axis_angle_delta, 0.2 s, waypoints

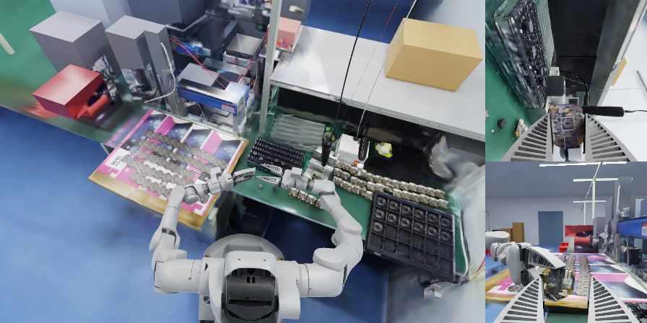R 583 -69 180, 29 96 -4, 96 -29 0, 65. L 579 -20 169, 40 -92 -1, 0 -1 100, 45. Camera -145 30 1332, 57 0 -82, 3 -100 2

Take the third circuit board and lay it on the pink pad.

right position: -0.6 -2.3 -1.5; rotation: -0.76 0.50 -0.41 7.1; gripper: 6.6
left position: 0.0 3.8 0.6; rotation: 0.93 -0.35 -0.04 10.1; gripper: 3.4
